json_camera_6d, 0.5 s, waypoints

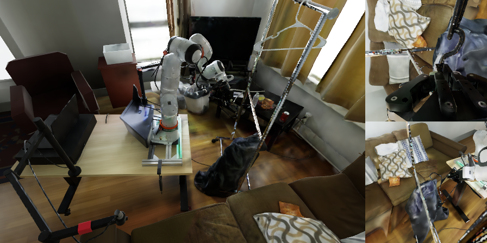R 368 -140 1332, 32 94 -13, -35 25 91, 6. Camera 1342, 0 -74 -67
{"arm": {"position": [0.368, -0.140, 1.332], "rotation": [-0.882, 0.244, -0.403, -0.346, 0.246, 0.906], "gripper": 0.006}}

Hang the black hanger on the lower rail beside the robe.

{"arm": {"position": [0.421, -0.111, 1.452], "rotation": [-0.769, 0.537, -0.348, 0.047, 0.590, 0.806], "gripper": 0.000}}
